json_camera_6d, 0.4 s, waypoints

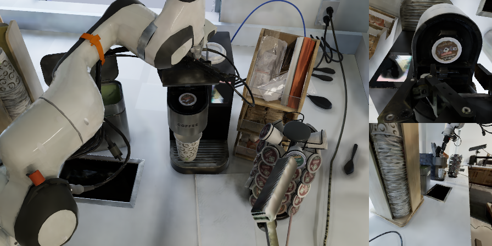R -1 -103 1034, 0 45 89, -100 5 -3, 61. Camera 1039, 0 -67 -75
{"arm": {"position": [-0.001, -0.103, 1.034], "rotation": [0.053, 0.889, -0.454, -0.999, 0.047, -0.025], "gripper": 0.061}}

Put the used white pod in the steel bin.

{"arm": {"position": [0.008, -0.096, 1.026], "rotation": [0.015, 0.883, -0.469, -1.000, 0.010, -0.012], "gripper": 0.062}}
